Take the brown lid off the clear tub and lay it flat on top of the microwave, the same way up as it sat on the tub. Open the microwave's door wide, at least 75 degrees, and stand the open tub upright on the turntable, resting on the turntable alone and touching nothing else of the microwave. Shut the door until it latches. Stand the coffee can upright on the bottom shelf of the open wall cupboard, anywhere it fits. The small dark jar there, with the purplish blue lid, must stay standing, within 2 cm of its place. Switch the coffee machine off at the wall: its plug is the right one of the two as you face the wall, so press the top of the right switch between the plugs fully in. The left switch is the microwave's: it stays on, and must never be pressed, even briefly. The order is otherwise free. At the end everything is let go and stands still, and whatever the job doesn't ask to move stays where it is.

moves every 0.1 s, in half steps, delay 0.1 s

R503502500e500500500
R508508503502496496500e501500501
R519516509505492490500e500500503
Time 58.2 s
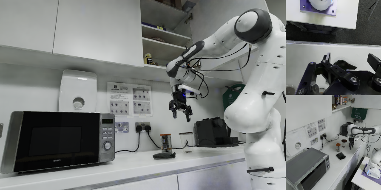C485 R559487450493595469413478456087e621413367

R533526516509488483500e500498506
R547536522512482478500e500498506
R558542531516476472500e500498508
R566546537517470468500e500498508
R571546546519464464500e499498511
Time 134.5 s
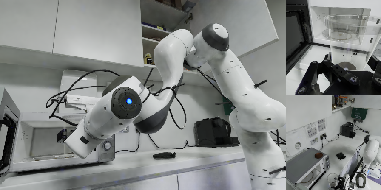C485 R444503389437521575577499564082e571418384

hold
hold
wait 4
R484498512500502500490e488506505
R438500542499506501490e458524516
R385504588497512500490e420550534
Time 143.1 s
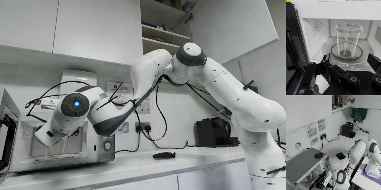C485 R412496415442521579581502559088e552432395

R538502512503508494500
R533508516502508496500
R529506514502508496500
R524502511502506496500
R515496505
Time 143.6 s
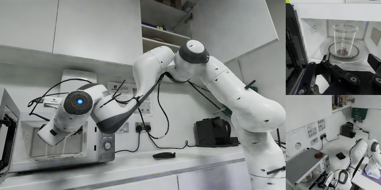C485 R416496415444521580582501557088e555429394

R510494502
R503496500
hold
hold
R496502498
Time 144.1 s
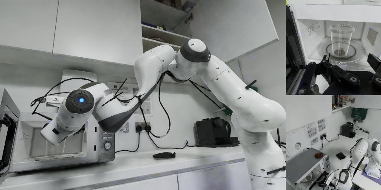C485 R418495415445521581583500556088e556428393

R496502498
R496502498
R496502498
R496502498
R496502498
R496502498
R512470478492490491469
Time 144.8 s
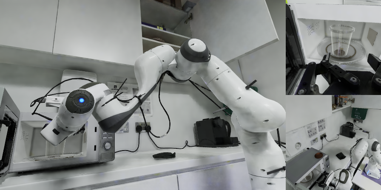C485 R418495415445521581583499556088e558427393

R527440459484480482469
R543410440479470476460
R557388432477464475460
R560390424479464473460
R556404416480464475460
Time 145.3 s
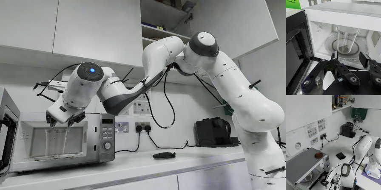C485 R420484406439537570574497567050e566421392

R541432411484468477460
R527452411488472481465
R514470420488478484475
R501480418489480485485
R490482417489482488494
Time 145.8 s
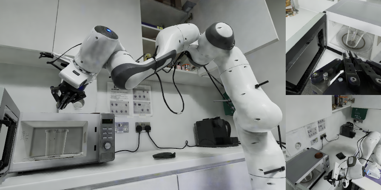C485 R426471389434552555562495579003e580414388

R480476413489482488500
R479480435490486492500
R474480432492486491500
R470482428491488490500
R469482415489486488500
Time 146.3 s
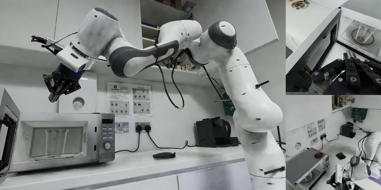C485 R426467375433558545553496584001e580414386

R472486434492490491500
R471484432491490490500
R471482429489490488500
R469478418488488487500
R472482436491492490500
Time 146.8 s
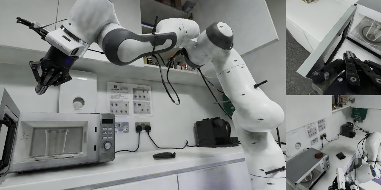C485 R424463360433564537546497589001e575416386

R463484436492492488500
R455486433492490488500
R450486424489490488500
R434490425489490488500
R421494431489492488500
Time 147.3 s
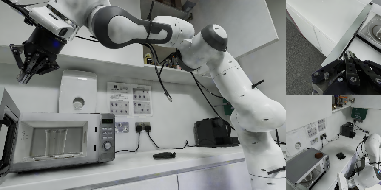C485 R420460346434569530540498592001e567421384

R410498439491494490500
R399510448492496491500
R390522456495496494500
R410522479
R435544497
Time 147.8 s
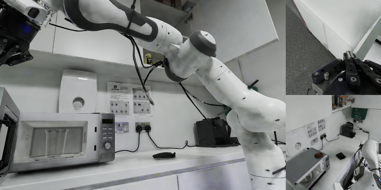C485 R409460333437574524534499594001e553432379

R457558512
R480560526
R494556529500506503500
R522538545500508506500
R548520559501508507500
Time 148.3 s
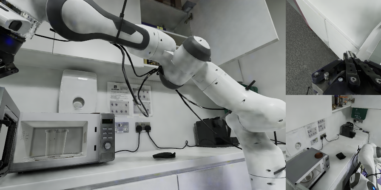C485 R404472331439576522534499594001e547438377

R572504570501508507500
R590494578502510509500
R594496574503510506500
R598504578501510504500
R598508581501510504500
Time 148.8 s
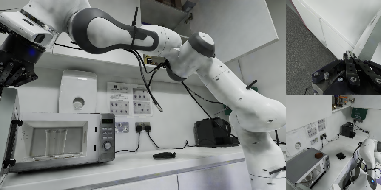C485 R415472341438575524536499593001e559427385

R596508585500510506500
R593508591501510504500
R593506594503510506500
R589506592503510506500
R585504593503508506500
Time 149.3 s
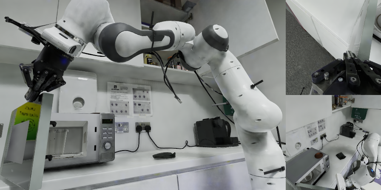C485 R427473353439574526539500592001e574417387

R582504596503508506500
R576500599504506504500
R569500602504506504500
R564498604504506504500
R559498601504506504500
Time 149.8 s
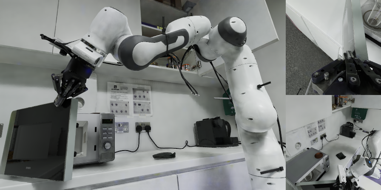C485 R438474368439574528543501590001e590411383

R555498602504504504500
R549500601504504504500
R545500600504504504500
R538500601504504504500
R531500599504504504500
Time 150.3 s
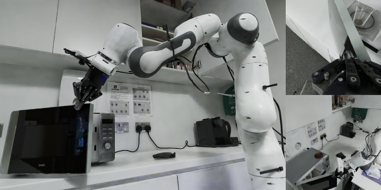C485 R445474387439573531546500589001e599410380

R526502598
R521502597
R516502598503502503500
R512502597
R511502593503502503500
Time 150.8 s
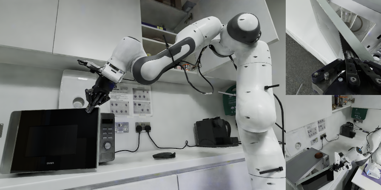C485 R449474405439572534549500587001e602409381

R510504583
R509504570
R505506550
R504506540
R503506533
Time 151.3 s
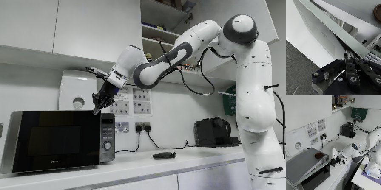C485 R451474420440571536551500586001e603409383

R503506530
R501506528
R500508524
R500508521
R499508520
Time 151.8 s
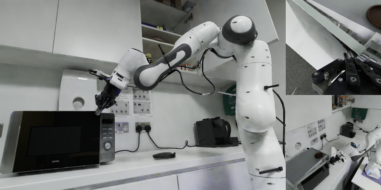C485 R452473425439571536550499586001e603409383

R499508520
R498508515
R497508511
R494508505
R494508503
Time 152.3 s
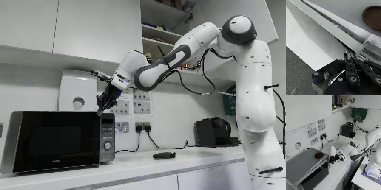C485 R452473428439571536551499586001e603409384

R494508503
R496508501
R496508501
R497504503
hold
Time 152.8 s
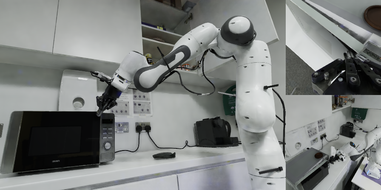C485 R452474428439571535549500587001e602409384

hold
hold
hold
R491500514
R483498532
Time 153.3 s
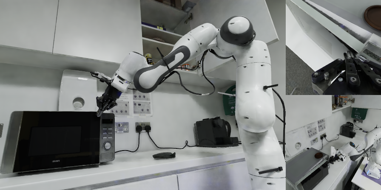C485 R452475429439571535549500587001e602409384

R481498536
R478498536
R479496530
R479494533
R477494537
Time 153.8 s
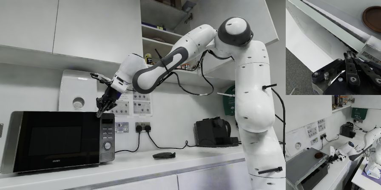C485 R451475431439571535549500587001e600409386

R478494541
R478494544
R476492548
R475492550
R475492553
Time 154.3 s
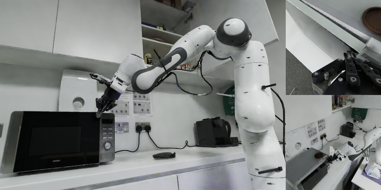C485 R450475432439571534548500587001e599409386

R473492554
R472492555
R472492555
R472492555
R472492555
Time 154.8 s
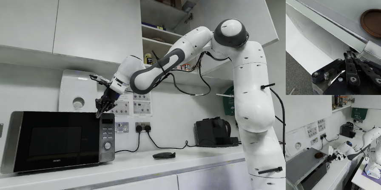C485 R449475435439571534549500587001e598410388

R472492552
R477492546
R480492537
R491478514
R502462490
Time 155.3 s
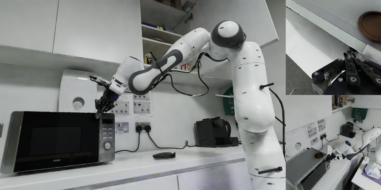C485 R447476437439571534549500587001e597410389

R503462489
R521444473501506501500
R540434461501510501500
R569420454503518503500
R592410452504524504500
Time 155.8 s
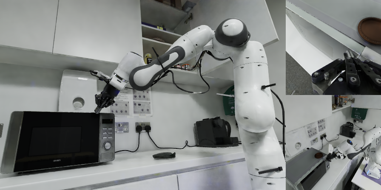C485 R448468434437569535549500587001e601410386

R614404459507532507500
R628400468508536509500
R603430482507530507500e599514445
R574462495506522503500e567510469
R545490505503516500500
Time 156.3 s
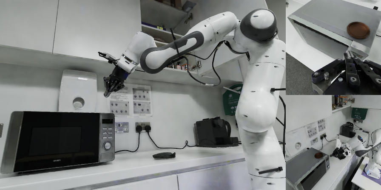C485 R462451426438565545560501580001e616410375

R526506511501512499500
R516506512500510500500
R515502511500508500500
R511498506500506500500
R507496502
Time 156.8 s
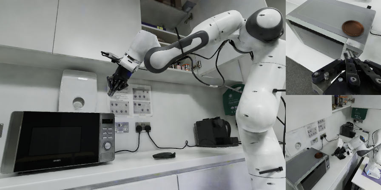C485 R466451427440564548563500578001e619411374

R504496499
R503496497
R501496499
hold
hold
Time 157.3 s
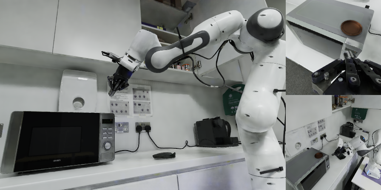C485 R467451427441564549564500577001e620411374

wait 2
R498498513500502500500e496498504
R494494544500508503500e485496513
R488490591500516508500e469492528
R482486646499526514500e448488547
R476488703498534518500e426486567
R475494749499540523500e404486585
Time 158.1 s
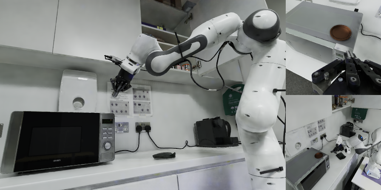C485 R470449441445562556572502570001e618410377

R484508790503544524500e390492599
R478510711503530519500e408496578
R493522728506530519500e404502585
R518530749510534518500e403510593
R554542791516540515500e399520605
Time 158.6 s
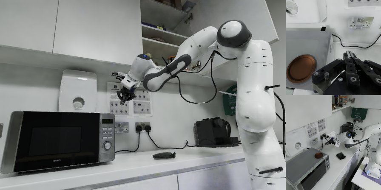C485 R474451487456555571587509548001e606409390

R537536723512528511500e417518584
R550548719515526508500e415526588
R567554717518526505500e416534589
R598560733521526502500e417540597
R618568731521524497500e420546599
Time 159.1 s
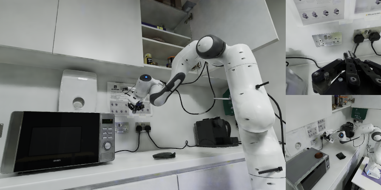C485 R492459532474545586596508525001e594412405

R615568704519518494500e428550593
R594558663516512491500e435548580
R565546622512506492500e446542565
R530530581509502495500e459534548
R501518545506496497500e470524533
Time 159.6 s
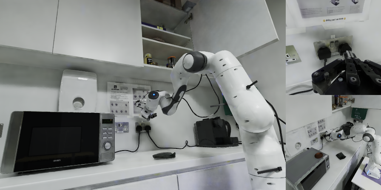C485 R519470565490536593599500510001e585418417

R482512522503494500500
R475508512501492501500
R477508507499492501500
R478510506499492501500
R480512505499492501500
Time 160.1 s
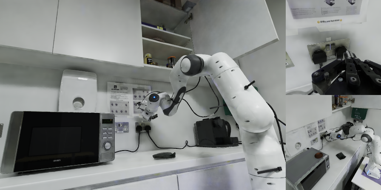C485 R520470569491534594600499510001e582420420

R486512505
R490508504
R496504504
hold
hold
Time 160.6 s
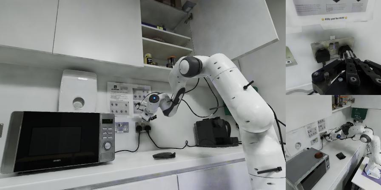C485 R517472570488534593599500513001e581421421

hold
hold
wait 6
R492508510
R485516522
R477524534
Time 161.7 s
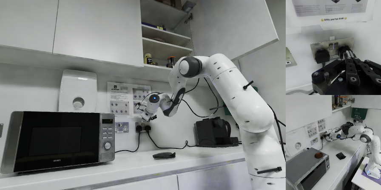C485 R517472570488534593599500513001e581422422

R471532545
R469532549
R469530549
R472520544
R477512540
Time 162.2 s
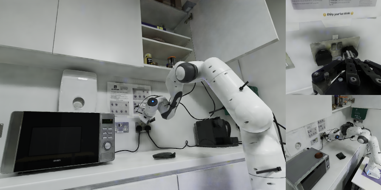C485 R514477576488534593599500513001e576426427

R480504534
R483502532
R483500529
R484502528
R484502528
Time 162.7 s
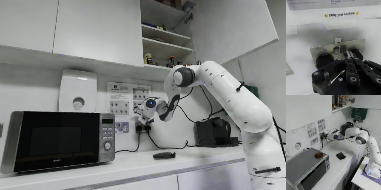C485 R512477580488533594599501512001e574429430

R484504528
R484504528
R484504528
R486504523
R488504519
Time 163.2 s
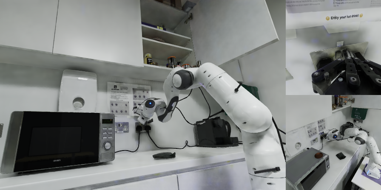C485 R510477583488534593599501512001e574431432

R500500500500500500500
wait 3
R506502483
R513504467500500497500
R519498450
R527494435497500497500
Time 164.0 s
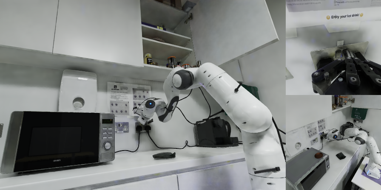C485 R510477582487533594599501513001e574431432

R536478424496502498514
R544466417496504498514
R549458415496504498540
R555454412497506497539
R558456412497506497540
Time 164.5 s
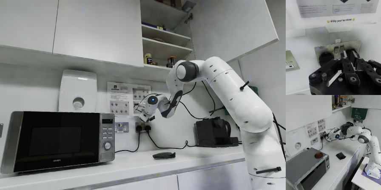C485 R514470572485533593599501515022e580423423

R559458414496506496540
R549476432497506494540
R538492449496504493540
R527506467496504493538
R521512478498504491529
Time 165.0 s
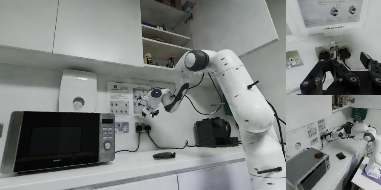C485 R519464563485533593599503514064e588416416

R518512484499506493519
R516508488499506493510
R513504488500504494500
R510500491
R509498495
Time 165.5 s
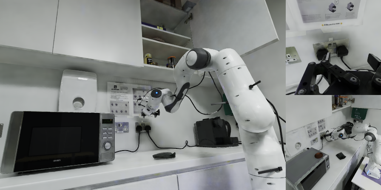C485 R521465561488534593599500513088e589416414

R504498499
hold
hold
R497500503
R497500503
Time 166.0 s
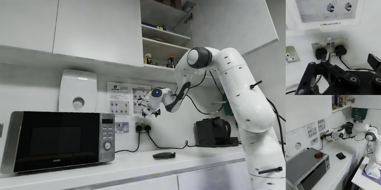C485 R522465561489534593599500512088e590415413

R497500503
R497500503
R497500503
R497500503
R498500504
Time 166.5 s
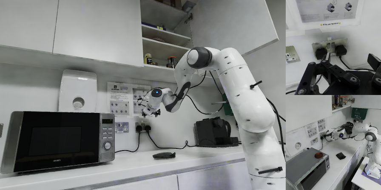C485 R522465560489534593599500512088e590415413

R498500504
R498500504
R498500504
R498500504
R498500504
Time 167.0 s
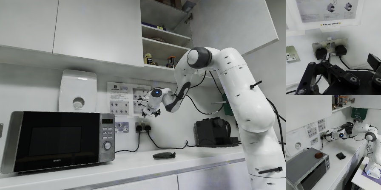C485 R522465560489534593599500512088e590415413

R498500504
R498500504
R498500504
R498500504
done
